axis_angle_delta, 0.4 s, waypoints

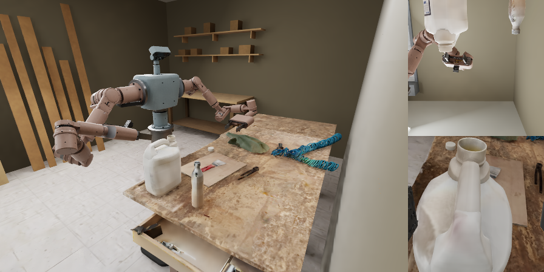R 329 -425 332, 8 92 -38, 99 -4 13, 70. L 471 195 230, -8 -98 -17, 100 -8 1, 82. Camera 1063 -1011 662, -53 78 -34, 83 56 0

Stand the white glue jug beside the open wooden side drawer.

done
